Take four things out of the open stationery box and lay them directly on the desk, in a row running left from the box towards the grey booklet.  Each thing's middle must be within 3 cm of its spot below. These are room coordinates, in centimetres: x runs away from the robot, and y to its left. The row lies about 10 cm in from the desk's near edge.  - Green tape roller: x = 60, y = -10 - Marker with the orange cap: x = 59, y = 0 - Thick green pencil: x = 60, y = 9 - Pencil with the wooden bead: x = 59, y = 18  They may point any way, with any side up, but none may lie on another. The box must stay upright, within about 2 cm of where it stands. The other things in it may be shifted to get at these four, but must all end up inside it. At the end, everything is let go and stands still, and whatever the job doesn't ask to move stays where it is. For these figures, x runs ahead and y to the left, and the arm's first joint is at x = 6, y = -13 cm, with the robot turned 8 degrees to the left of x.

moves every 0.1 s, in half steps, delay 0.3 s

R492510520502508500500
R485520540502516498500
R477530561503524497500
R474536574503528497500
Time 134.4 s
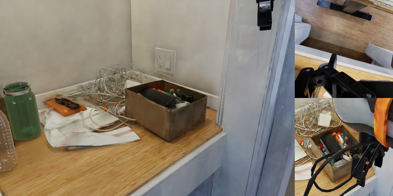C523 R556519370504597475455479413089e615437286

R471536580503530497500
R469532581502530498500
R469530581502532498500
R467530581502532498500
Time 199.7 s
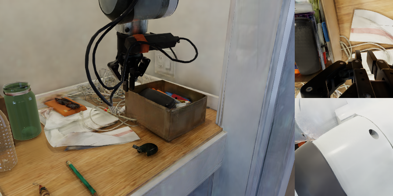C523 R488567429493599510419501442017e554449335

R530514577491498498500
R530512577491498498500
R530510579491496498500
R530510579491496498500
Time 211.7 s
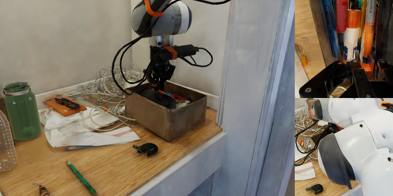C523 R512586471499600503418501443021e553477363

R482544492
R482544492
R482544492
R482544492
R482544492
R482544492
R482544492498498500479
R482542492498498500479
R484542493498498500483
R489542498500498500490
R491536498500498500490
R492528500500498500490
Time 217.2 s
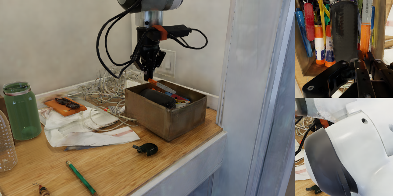C523 R499569448500600500420500440011e553459347

R470504423
R470508423502498502490
R470514425
R471518427
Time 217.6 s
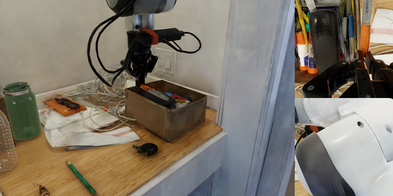C523 R492570436500600500421500438011e551456343

R472522431
R474526432503500503490
R475528434
R477530434
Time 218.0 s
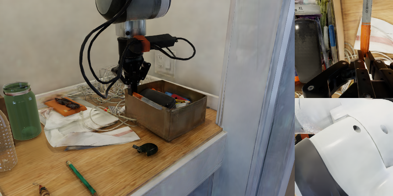C523 R487574427501600499422500437011e550455340

R475532436
R475532436505500503490
R474534438
R474536438
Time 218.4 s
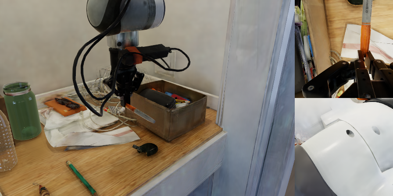C523 R482580417501600499423500437011e548455337

R472538441503500503490
R473542443
R471544445
R469546446502500502490
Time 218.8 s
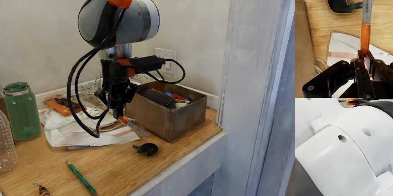C523 R478585409501600499423500436011e546455335

R470548447
R470546451
R478536466
R487536478
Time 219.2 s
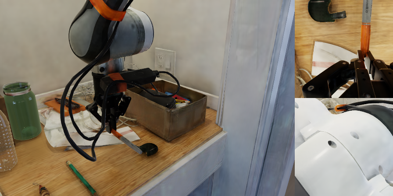C523 R473592400501600498424500435011e543457333

R491536490
R494536493
R495534495
R495524495
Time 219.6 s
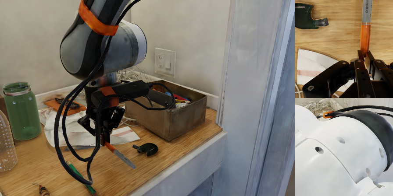C523 R471598395502600498424500435011e539459333

R495520497
R494518499
R494518499
R494520501
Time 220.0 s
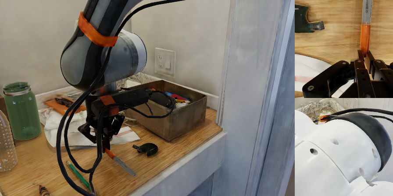C523 R471602394502600499424501435011e538461333

R494522501
R492516502
R492510502
R490504502
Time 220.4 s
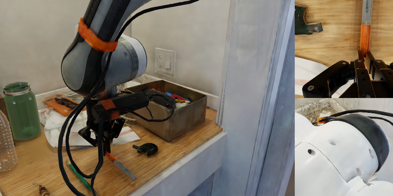C523 R471604394502600499424501435011e537462334

R490502502503502505490
R490502502503502505490
R492502502
R496502501
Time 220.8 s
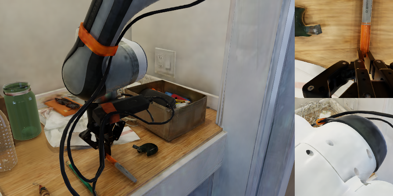C523 R471605394502600499424501435011e537463334

hold
hold
hold
hold
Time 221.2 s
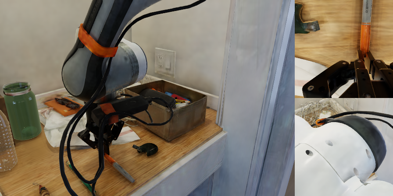C523 R470605395500600501424501435011e536463334

R501500496
R501500496
R502498498
R502498498
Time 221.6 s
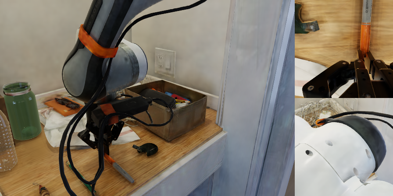C523 R470606395500600501424500435011e536463334

R502498498
R502498498
R502498498
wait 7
R500496500500500500540
R500494500500500500540
R500450498500500500540
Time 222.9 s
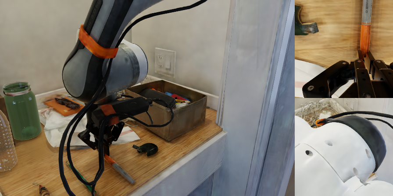C523 R470606394500600500424500435011e536463334

R502410498500500500540
R507376478500500498540
R518360461497500497540
R527358440499500496538
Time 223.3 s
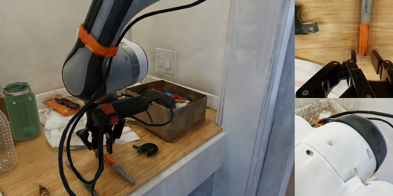C523 R469602394499600501424500435041e538460332

R533364431501500496529
R538370426501502494519
R540374423501502494509
R535412449501504494500
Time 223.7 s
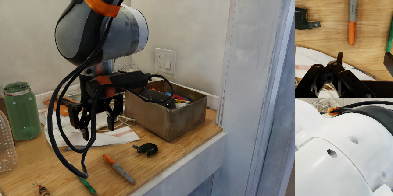C523 R469583388498600499424498435080e547450326

R529446475503504495500
R526480496503504495500
R520498508503502493500
R513502511503502493500
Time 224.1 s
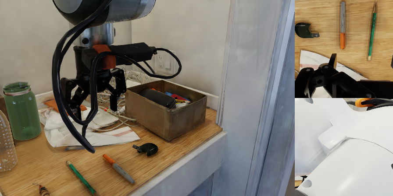C523 R471567377497600498425497434089e557442319

R507500513503502495500
R505498511503502495500
R500498508
R497498505
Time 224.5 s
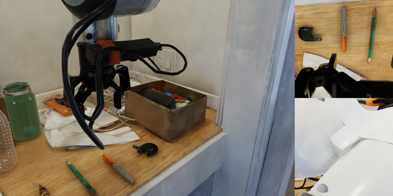C523 R474567377499600499424498435089e559440318

R495498503
R495498503
R497500503
R497502503
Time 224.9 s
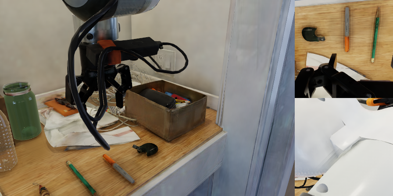C523 R474567378500600500424500435089e559440318

R498504502
R498504502
R498504502
hold
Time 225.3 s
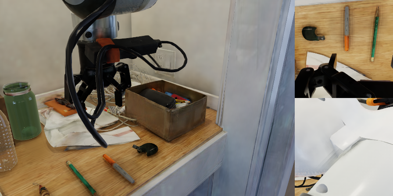C523 R474566378500600500424500435089e559440318

hold
hold
hold
hold
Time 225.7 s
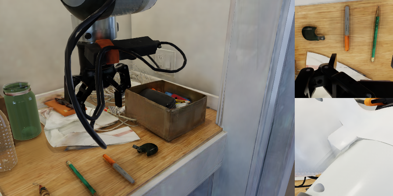C523 R474567378501600500424500435089e558441318

hold
hold
hold
hold
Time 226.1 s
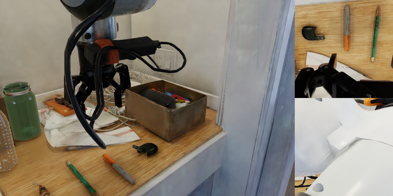C523 R474567378501600500424500435089e558441318

hold
hold
hold
hold
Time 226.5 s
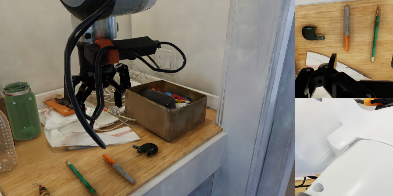C523 R474567378501600500424500435089e558441318

hold
hold
hold
hold
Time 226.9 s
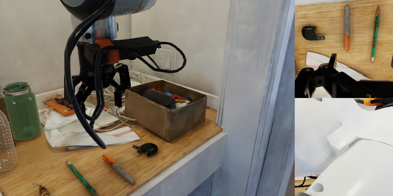C523 R474567378501600500424500435089e558441318

done
